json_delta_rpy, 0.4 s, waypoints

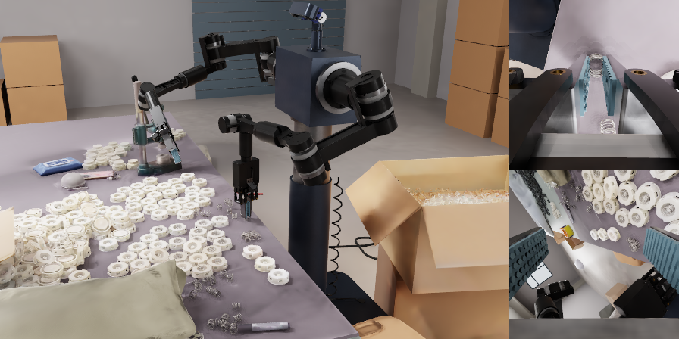R 492 -83 256, -9 85 -53, -38 -52 -77, 80. L 252 -13 27, 0 0 -100, 93 36 0, 12. Camera 868 1736 873, -33 -88 -34, -94 35 0

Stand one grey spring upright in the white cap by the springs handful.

{"right": {"position": {"x": -0.1, "y": 0.1, "z": -0.1}, "grip": 0.98}, "left": {"position": {"x": 0.3, "y": -0.3, "z": 11.3}, "rotation": {"roll": 0.0, "pitch": 0.1, "yaw": 0.0}}}
